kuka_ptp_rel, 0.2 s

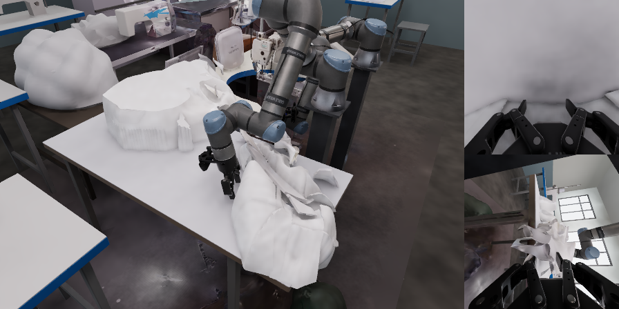R joints -16 -180 -70 61 132 -91, 168 450 -5, -44 89 -11, 2 14 99, 47. L joints -4 -136 -101 -38 103 65, 113 886 -11, -23 -9 -97, 34 -94 0, 88. Camera -351 1600 810, 44 -66 -61, -83 -56 1

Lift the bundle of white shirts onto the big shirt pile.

R: PTP_REL {A1 -0.03, A2 0.05, A3 0.01, A4 0.02, A5 -0.03, A6 0.01}
R: GRIP(7.9)
L: PTP_REL {A1 0.18, A2 5.35, A3 -0.62, A4 -3.50, A5 -1.24, A6 2.68}
